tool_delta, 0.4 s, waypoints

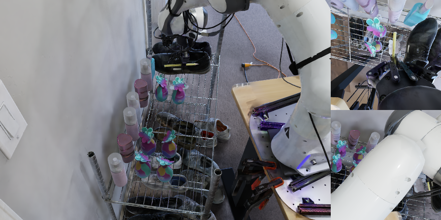R 79 912 1034, 0 100 -8, -7 8 99, 9. Camera 856, 0 77 64, 100 1 0

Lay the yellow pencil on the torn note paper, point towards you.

R504527597504502526492
